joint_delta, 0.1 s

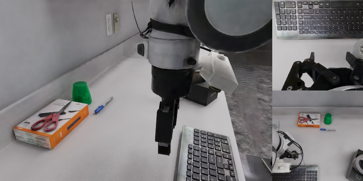R joints -28 -16 25 -147 9 133 -9, 428 -16 105, -1 1 -100, 1 100 1, 82. Camera 400 334 380, 24 -87 -42, -96 -27 0

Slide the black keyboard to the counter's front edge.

R499502501505499500502499
